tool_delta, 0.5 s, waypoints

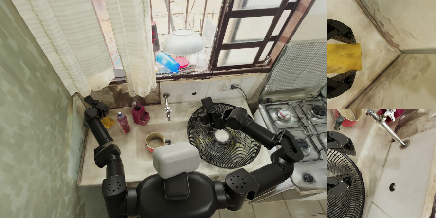R 188 1021 650, -33 71 62, 88 0 47, 41. L -470 1147 702, -28 93 25, 58 -5 81, 63. Camera 1213, -2 83 56, 100 2 0

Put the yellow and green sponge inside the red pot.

R500500500500500500501 L404433429462546527495
